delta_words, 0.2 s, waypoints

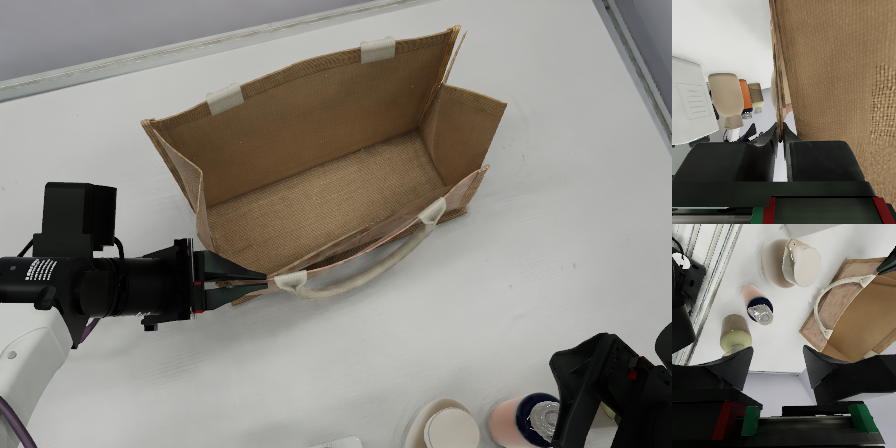R 223 583 46, -42 90 10, -75 -40 53, 83. L -96 664 172, 72 67 18, -8 -17 98, 4. Camera 818, -1 94 34, 100 1 0

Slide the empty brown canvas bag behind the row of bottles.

R left 3 up 6 tipnear 1 open 1 L left 34 down 21 away 49 ccw 5 tipleft 5 close 3
